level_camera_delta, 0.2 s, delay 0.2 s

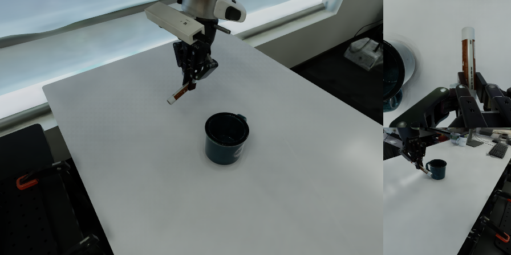R 1 382 486, -14 98 -13, -66 1 75, 17. Camera 516, 1 75 66, 100 -2 0

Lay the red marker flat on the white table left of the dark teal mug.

R497581529485501519484
